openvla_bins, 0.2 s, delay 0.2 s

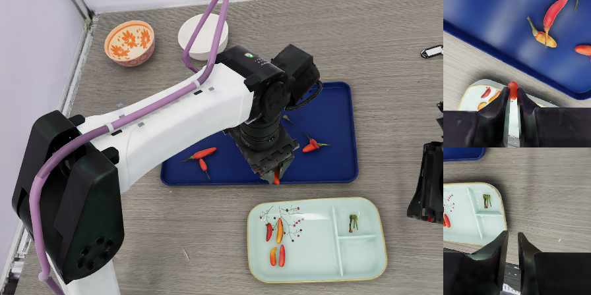R 281 87 580, -3 8 100, 99 13 2, 12. L 84 41 694, 9 36 93, 86 -50 10, 9. Camera 704, -20 -45 -87

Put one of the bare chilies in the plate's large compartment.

128 128 128 128 128 128 35 139 143 117 129 128 128 18
